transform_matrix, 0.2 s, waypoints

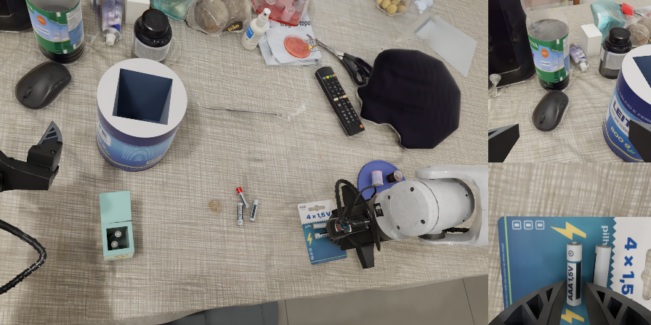R 229 -227 22, -1 5 -100, 100 10 0, 14. L 360 306 220, 78 -22 -59, -27 -96 0, 90. Camera 148 204 704, 30 -34 -89, -10 -94 32
right matrix: -0.097 0.995 -0.006 0.229 0.994 0.097 0.052 -0.227 0.052 0.000 -0.999 0.022; gripper: 0.014
left matrix: 0.567 -0.274 0.777 0.360 -0.158 -0.962 -0.223 0.306 0.809 0.004 -0.588 0.220; gripper: 0.090

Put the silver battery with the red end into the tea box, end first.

right matrix: 0.027 1.000 -0.001 0.236 0.998 -0.027 0.053 -0.210 0.053 -0.002 -0.999 0.052
